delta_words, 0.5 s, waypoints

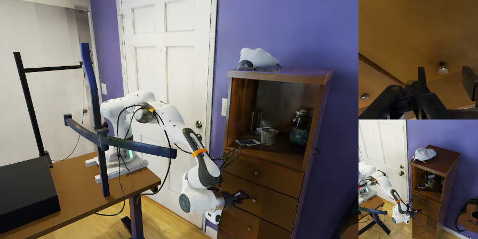R 303 658 808, 83 32 46, 49 -81 -33, 45. Camera 77, 0 31 95, 100 0 0

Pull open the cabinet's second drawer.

R right 48 down 15 away 11 tipaway 1 cw 1 tipright 2 close 1
